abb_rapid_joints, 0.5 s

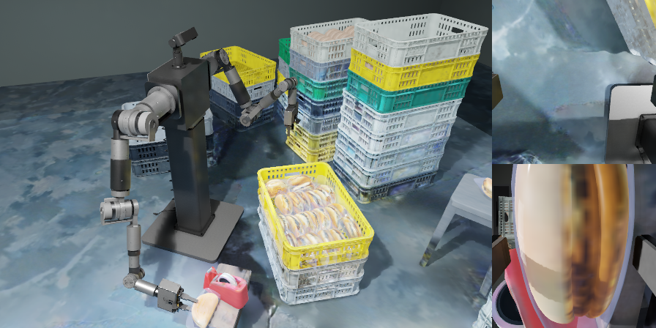R joints 95 -66 -56 -4 136 75 -62, 345 -658 251, 98 6 -17, -17 -1 -99, 64. L joints -117 -88 105 -111 -13 133 -21, 463 413 546, 4 -3 -100, -1 -100 3, 80. Camera 875 -1473 1618, -28 77 -56, 94 34 0
T_ROB_R: MoveAbsJ [94.7,-65.7,-56.1,-4.4,136.1,75.1,-61.8], vmax, fine, tool0;
T_ROB_R: g_MoveTo 63.9;
T_ROB_L: MoveAbsJ [-116.7,-87.6,104.9,-110.7,-13.4,132.9,-21.2], vmax, fine, tool0;
T_ROB_L: g_MoveTo 80.0;

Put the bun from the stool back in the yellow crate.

T_ROB_R: MoveAbsJ [96.2,-65.1,-56.5,-1.9,136.1,75.7,-62.8], vmax, fine, tool0;
T_ROB_R: g_MoveTo 72.4;
